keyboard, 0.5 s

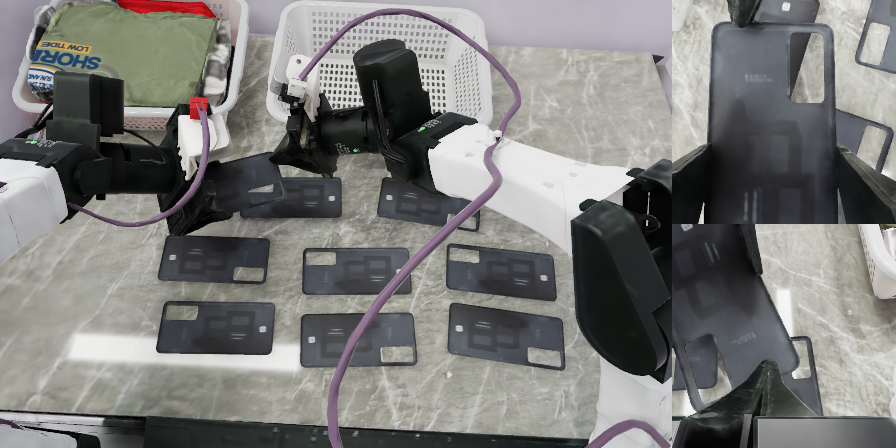R -76 554 390, -94 31 12, 11 -5 99, 1. L -153 572 350, 76 56 32, 31 13 -94, 76. Camera 702, 0 89 46, 100 0 0

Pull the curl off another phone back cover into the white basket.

R> d10 r21 w16 i3 e1 j1 x1 L> a1 f1 s3 k1 x13
